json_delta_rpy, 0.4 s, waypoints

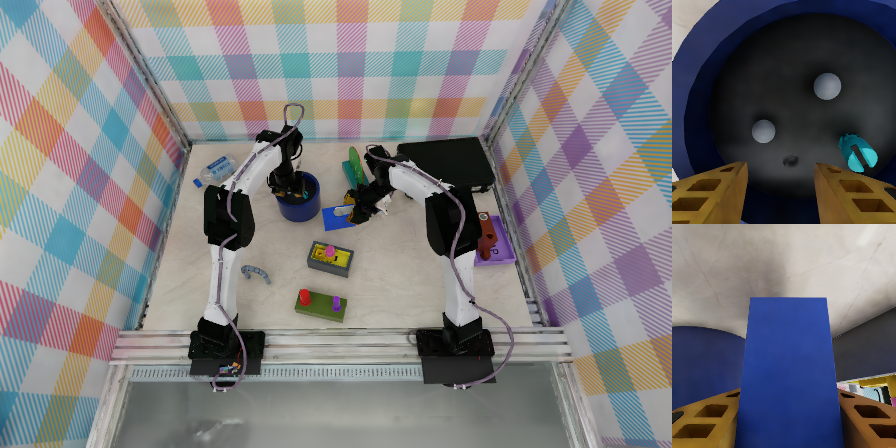R 374 -28 88, -12 64 -76, -98 -18 1, 40. L 446 153 93, 7 -2 -100, -9 -100 1, 38. Camera -172 1 967, 50 1 -87, -1 -100 -1

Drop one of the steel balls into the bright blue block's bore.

{"right": {"position": {"x": -0.2, "y": 0.2, "z": 0.1}, "grip": 0.00}, "left": {"position": {"x": 31.3, "y": -17.9, "z": 2.0}, "rotation": {"roll": -3.0, "pitch": -7.3, "yaw": 0.4}}}
